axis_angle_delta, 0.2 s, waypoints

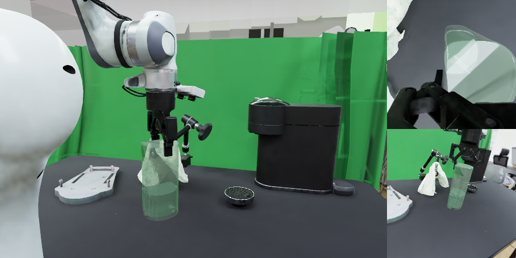R 475 41 187, 0 1 -100, -66 -75 0, 80. Camera -127 -261 388, 92 33 -20, 33 -94 0

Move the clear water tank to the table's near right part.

position: 0.0 0.0 0.0; rotation: -0.35 0.15 0.93 0.9; gripper: 4.0
